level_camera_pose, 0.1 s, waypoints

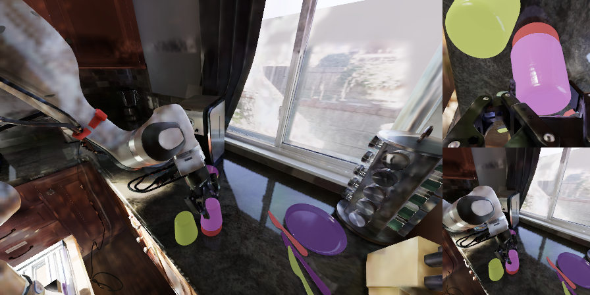R -29 413 334, 35 91 -23, 47 4 88, 63. Camera 504, 0 48 88, 100 0 0
R493603333535591477547504588063

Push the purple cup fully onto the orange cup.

R492607335536591480547501588023
